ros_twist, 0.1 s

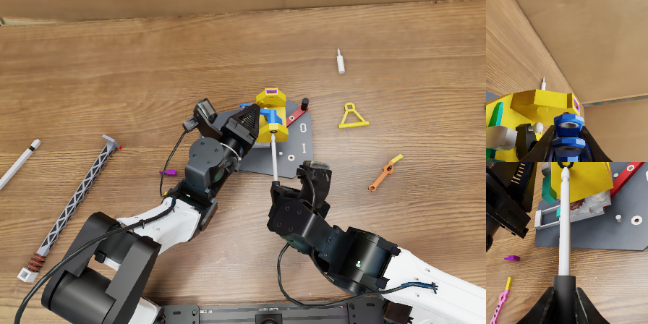R 230 -18 155, 70 35 -62, -2 -86 -51, 15. L 391 23 166, 85 -49 -17, -1 -34 94, 16. Camera 34 27 900, 33 2 -94, -4 -100 -4

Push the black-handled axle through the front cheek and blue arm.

right_twist: {linear: {x: 0.007, y: -0.003, z: -0.002}, angular: {x: 0.00, y: 0.00, z: 0.00}}
right_gripper: {position: 0.000}
left_twist: {linear: {x: 0.000, y: 0.000, z: 0.000}, angular: {x: 0.00, y: 0.00, z: 0.00}}
left_gripper: {position: 0.000}
